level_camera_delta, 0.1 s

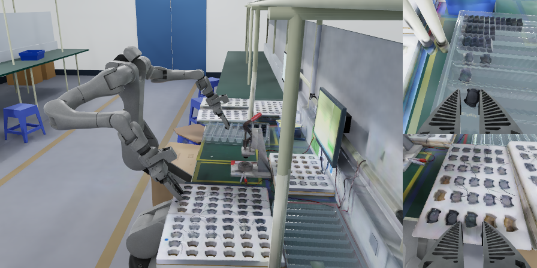R -92 757 1326, 56 83 0, 0 -1 -100, 43. L 181 773 2283, 50 87 -4, -8 0 -100, 40. Camera 818, 0 34 94, 100 0 0

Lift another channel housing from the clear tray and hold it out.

R500500500500500500501 L497499496500503500501
